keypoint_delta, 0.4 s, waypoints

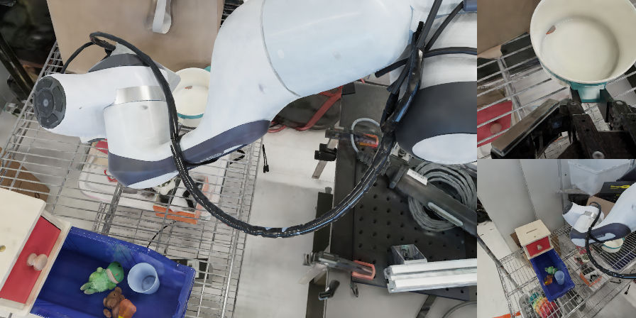R -144 724 461, 31 83 46, 84 -1 -55, 26. Camera 772, 0 89 45, 100 0 0

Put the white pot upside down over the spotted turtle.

R499444499523499488480500516
